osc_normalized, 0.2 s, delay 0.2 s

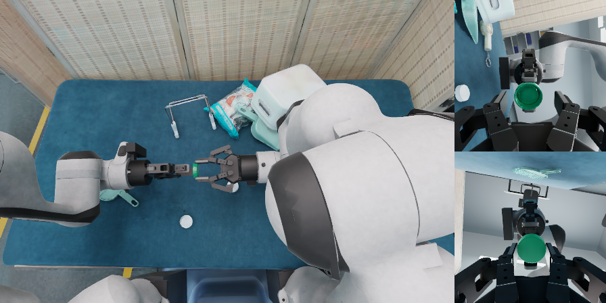R 345 35 169, 2 100 0, -99 2 -17, 37. L 347 76 171, -2 -100 3, -17 3 98, 61. Camera 118 -34 864, 37 -1 -93, -7 -100 -2

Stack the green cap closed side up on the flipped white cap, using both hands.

[0.000, 0.000, 0.000, 0.000, 0.000, 0.000, 1.00, 0.000, 0.001, 0.002, 0.000, 0.000, 0.000, -0.43]
